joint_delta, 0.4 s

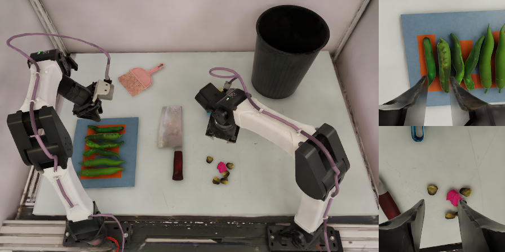R joints 43 104 84 -57 18 57, 290 -71 116, 37 -7 -92, -27 -96 -3, 41. L joints 13 114 102 -89 33 106, 352 323 149, -1 -57 -82, -100 0 1, 26. Camera -174 6 968, 51 3 -86, 2 -100 -2

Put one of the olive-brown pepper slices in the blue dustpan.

R524563487515472559501 L500500500500500500501
